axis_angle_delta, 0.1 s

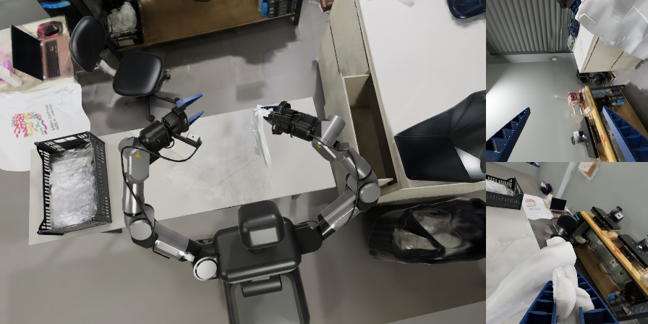R 488 -126 524, 63 67 -39, 76 -42 50, 19. L 512 101 626, 51 -84 -18, -10 15 -98, 101. Camera 11 -3 1570, 27 -1 -96, -18 -98 -4

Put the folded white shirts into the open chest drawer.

right position: 0.0 0.0 0.0; gripper: 0.0
left position: -0.3 -0.1 0.4; rotation: -0.25 -0.70 -0.66 0.4; gripper: 10.1
